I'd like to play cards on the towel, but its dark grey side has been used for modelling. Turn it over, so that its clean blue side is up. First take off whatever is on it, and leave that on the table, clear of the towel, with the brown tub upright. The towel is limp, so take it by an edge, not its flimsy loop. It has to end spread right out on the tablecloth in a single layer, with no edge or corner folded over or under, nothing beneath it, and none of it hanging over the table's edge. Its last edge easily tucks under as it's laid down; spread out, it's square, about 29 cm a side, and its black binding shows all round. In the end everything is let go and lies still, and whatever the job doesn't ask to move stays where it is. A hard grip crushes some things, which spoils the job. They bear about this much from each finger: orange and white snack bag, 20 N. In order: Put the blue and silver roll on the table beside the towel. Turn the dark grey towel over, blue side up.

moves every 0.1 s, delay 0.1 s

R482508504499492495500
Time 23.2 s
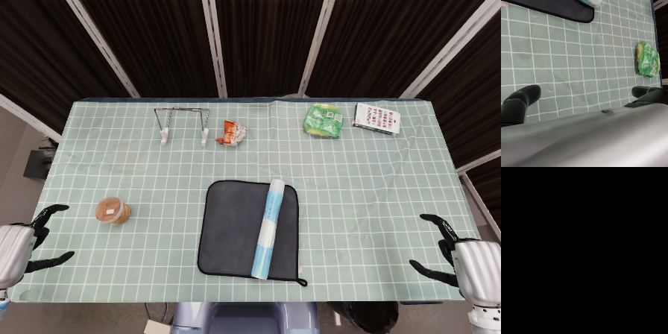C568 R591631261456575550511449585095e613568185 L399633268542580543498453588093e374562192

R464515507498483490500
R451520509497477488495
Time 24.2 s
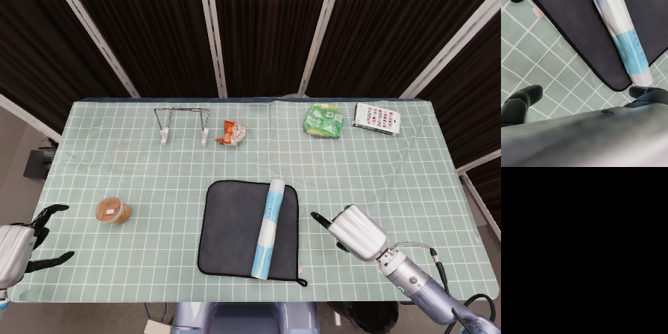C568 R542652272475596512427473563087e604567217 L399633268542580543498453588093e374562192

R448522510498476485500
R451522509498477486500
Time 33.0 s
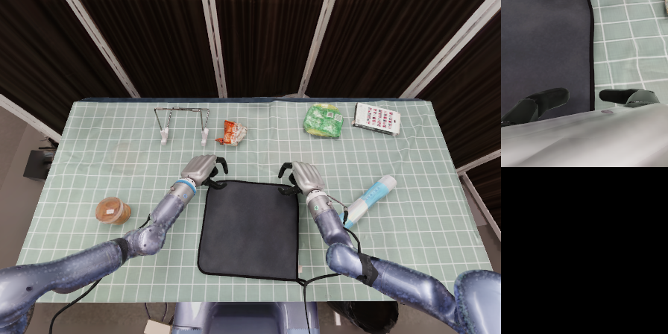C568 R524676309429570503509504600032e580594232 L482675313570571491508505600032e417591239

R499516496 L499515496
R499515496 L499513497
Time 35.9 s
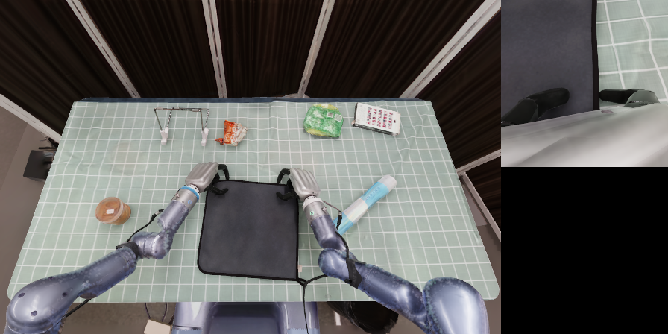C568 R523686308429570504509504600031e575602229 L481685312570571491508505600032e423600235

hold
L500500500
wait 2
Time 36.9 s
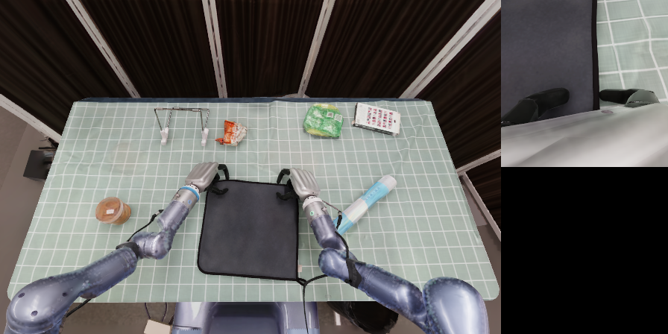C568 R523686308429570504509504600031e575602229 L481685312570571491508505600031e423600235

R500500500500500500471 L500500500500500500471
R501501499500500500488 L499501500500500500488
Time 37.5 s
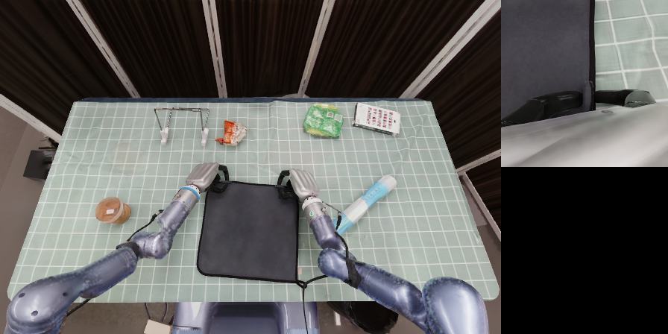C568 R523686308429570503509505600008e575602229 L482685311570571490508505600009e423600235

R501499501
hold
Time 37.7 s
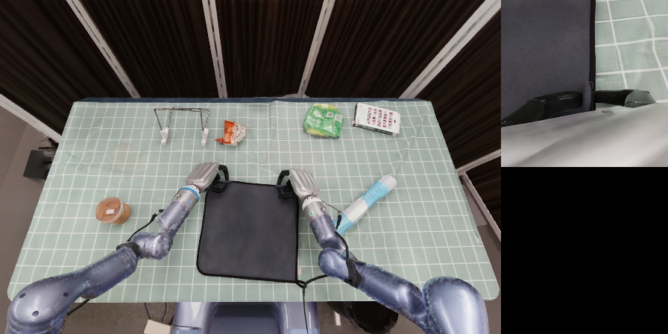C568 R523686308429570503508505600008e575602229 L482685311570571491508505600009e423600235

hold
hold
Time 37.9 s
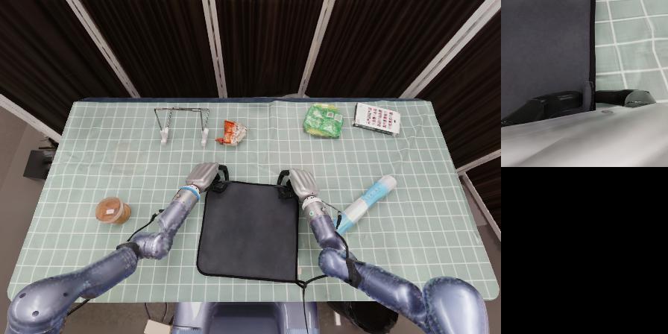C568 R523686308429570503508505600008e575602229 L482685311570571491508505600009e423600235

R497479509506500500495 L496480507505499500495
R492459517512499499495 L492459513511498500495
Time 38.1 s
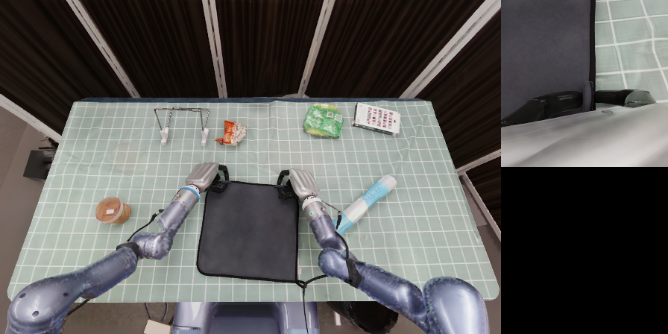C568 R523684308429571504508502600008e575601230 L481684312569572492509503600009e421599235

R491444523516499499495 L490442518515497498495
R491440522517498499495 L491439517516497498495
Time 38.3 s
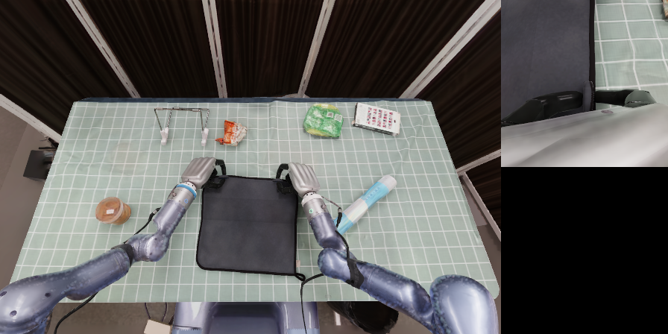C568 R521673313430570511507491599008e577598231 L479673315570572501507492599009e416595235

R492440522518498500495 L491439518517497498495
R492442523518497500495 L491440518517497498495
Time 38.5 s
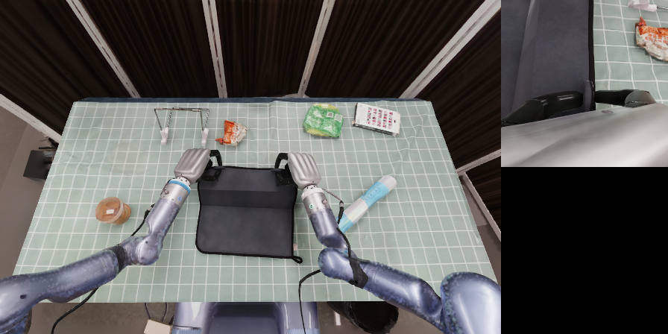C568 R519664316430569517506482598008e578596232 L478664318570571508505483598009e413593236

R491445522517497500495 L491443518517497499495
R491446521517498499495 L491445518518497499495
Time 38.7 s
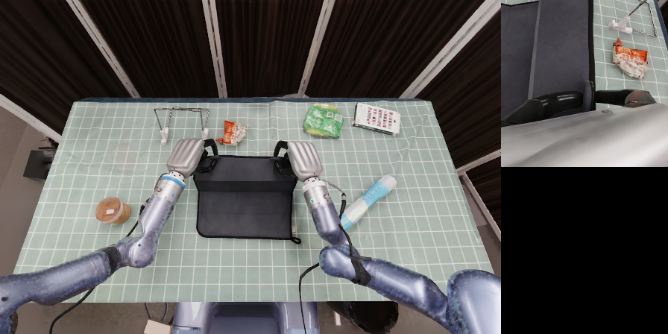C568 R518652321430567523503470595008e578594233 L476652321571569518503471596009e410591236

R493452519516498500495 L492451516517497499495
R494456518516498500495 L493456516515498499495
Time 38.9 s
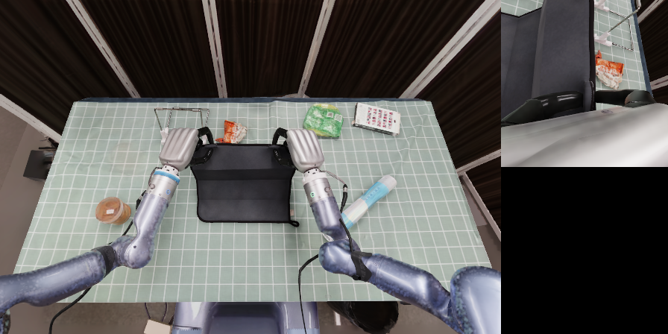C568 R515639325429563531502457590008e578592234 L474639326570564530501457590009e409589236

R497464518514499499495 L497463516513499499495
R498467518513500500495 L498466518513499500495
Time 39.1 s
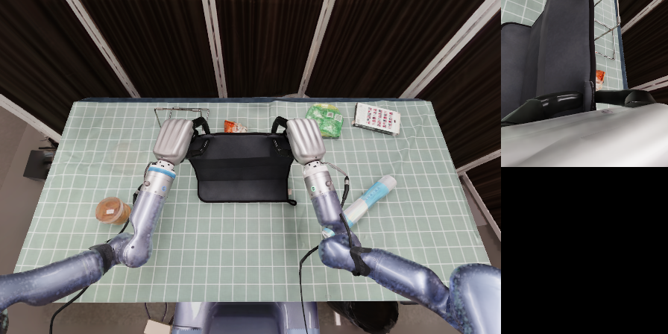C568 R515632329429560537500448585008e576591236 L473632328571561536500449586009e409589236

R500475517511500500495 L499473518511499500495
R500479517509501500495 L500479517509500500495
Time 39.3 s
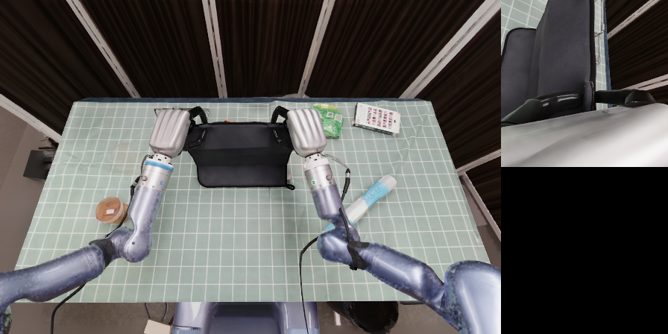C568 R515626333429557541500441581008e575591237 L473626332571557541500442582009e410589237

R500484516508501500495 L500484517508500500495
R500486516508500500495 L499487516507499501495
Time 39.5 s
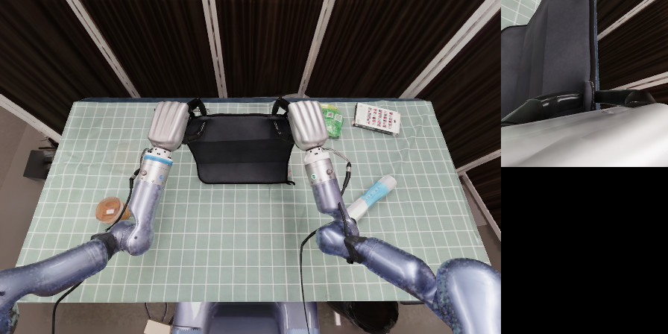C568 R515623336429554545501437578008e572592237 L473623335571555544500438578009e413589238

R500491513507500500495 L500490514506499501495
R500493511505500499495 L500492512506500500495
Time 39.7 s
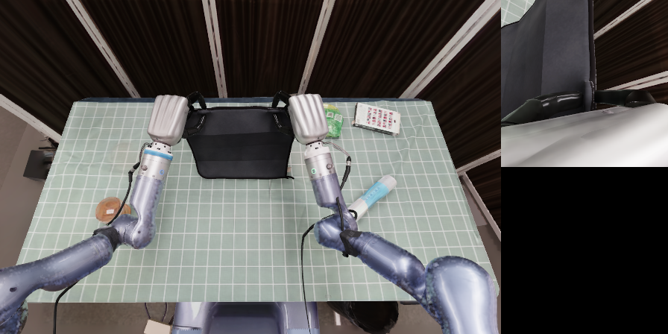C568 R515621339429552547501433574008e569593238 L473621338571554546500434576009e415590238

R499496507504500499495 L499495508504500500495
R500497504503500500495 L500497504503499500495
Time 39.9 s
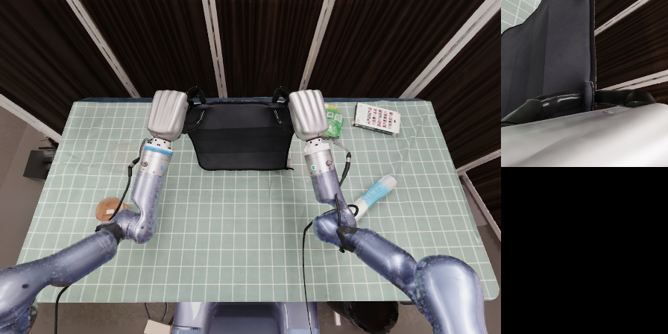C568 R515620340429551549500431572008e567594238 L473620340571552548500432573009e417591239

R500499496503501500495 L500498496503499500495
R501499490 L501499490
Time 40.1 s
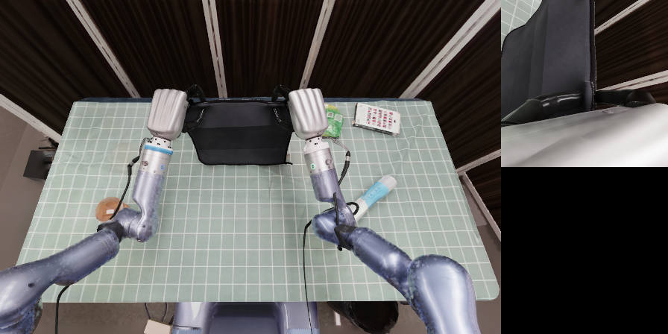C568 R515619340429550550500429571008e566594238 L473619339570551550500430572009e418592238

R500502484 L500501484
R501501481 L501501481
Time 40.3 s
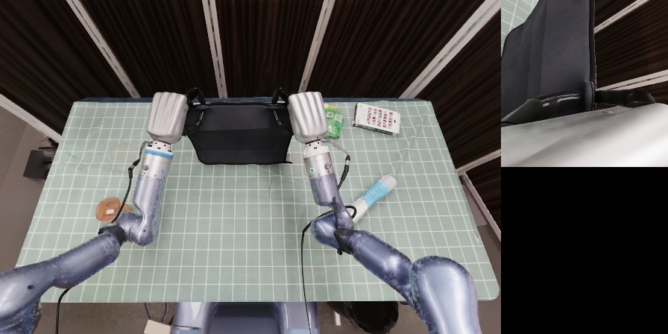C568 R515619337430550551500429570008e568595237 L473619336570551550500430571009e416592238

R501502477 L500501477
R501502474 L500501474
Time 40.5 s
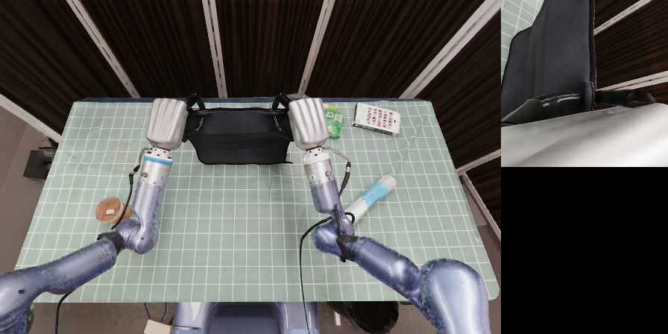C568 R514620332430550551501429570008e571595236 L473620332570551550500430571009e413592236

R501505471 L500503470
R502506470 L501505468
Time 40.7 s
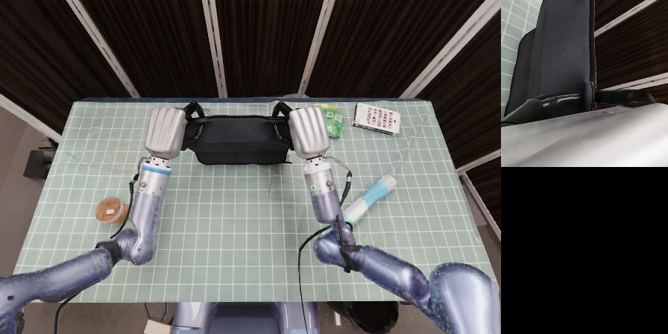C568 R514621326430550551501429570008e575595234 L473620326570551550500430571009e410593234

R502511467 L501511466
R501514466499500500495 L501514465498501499495
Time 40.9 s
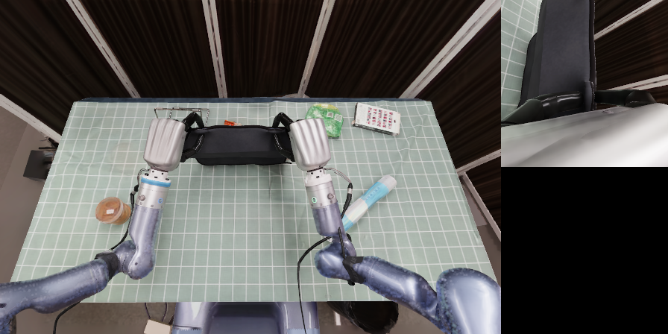C568 R515622320429550551500429570008e577597232 L473622319570551550500430571009e408594232

R501521464496500501495 L500521463496500499495
R501525463495500501495 L500524463495500499495
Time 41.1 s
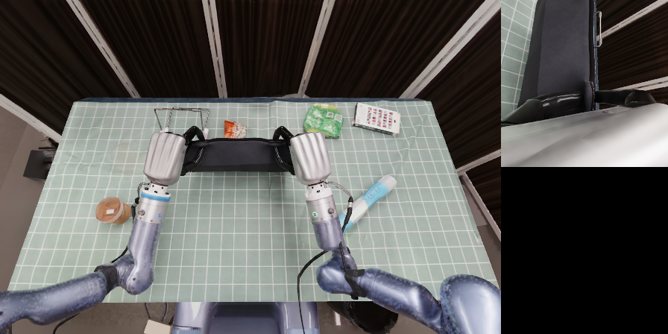C568 R514626313429551549500431572008e579599229 L473626312570552549500431573009e406596229

R501530463496500500495 L501529462496500499495
R501531463497500500495 L500531462497500499495
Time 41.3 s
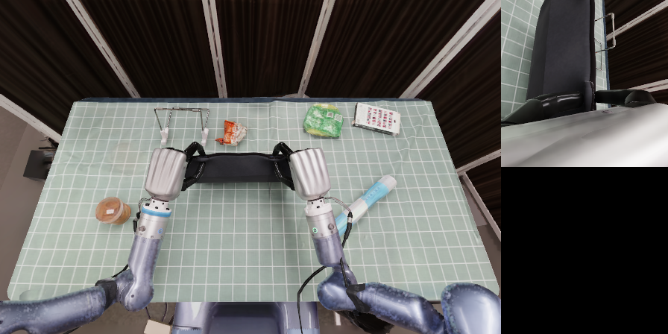C568 R515632305429552547500433574008e580602225 L473632305570553547500433575009e405600225

R500534462 L500535461497500499495
R500536462498501500495 L500537462497499500495
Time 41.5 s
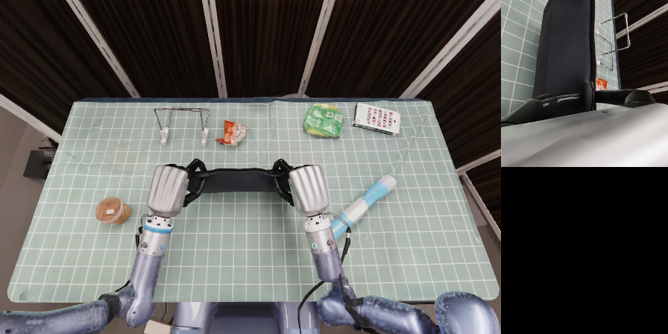C568 R515639297429553547500434575008e580606221 L473638297571554546500435576009e406604221

R500537462497500501495 L500538462497499500495
R500537462497500501495 L500538463497500500495
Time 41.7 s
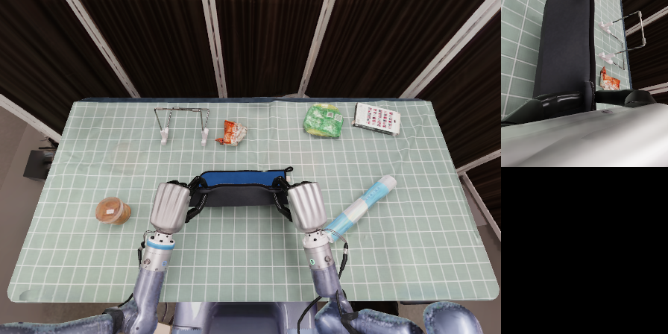C568 R515647290429553546501436576008e578611216 L473646289571555545500436577009e407608216

R500537464 L500538465497500500495
R500536466498500500495 L499537467
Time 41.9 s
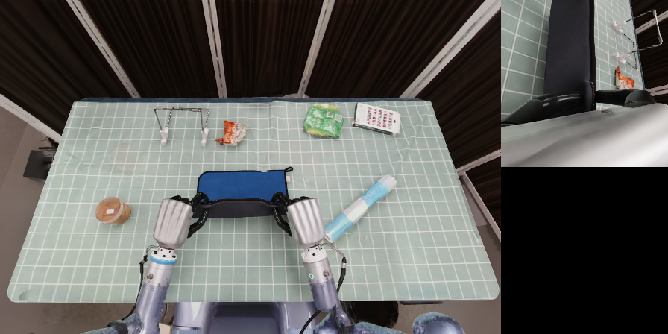C568 R515654282429554545500437577008e575616211 L473654282571555544500438578009e410613211

R500533470497500500495 L500534470498499500495
R500530473497501500495 L500531473497499500495
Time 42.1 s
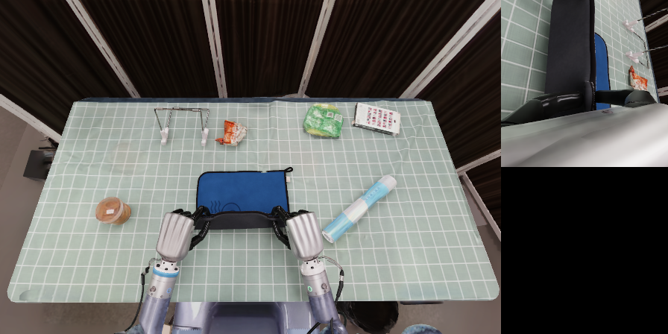C568 R515662276429555543500438579008e572619206 L473661275571556543500439579009e413616206

R500521480498501500495 L499522481497499500495
R499514486498500500495 L499515487
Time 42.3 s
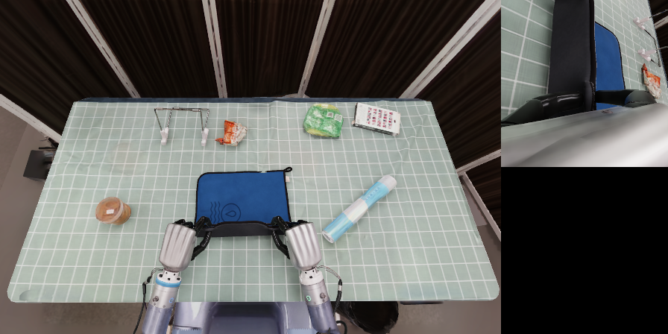C568 R515666272429556543501440580008e570621203 L473666271571557542500441581009e415619203

R500507493 L499507494
R500503498 L499503498
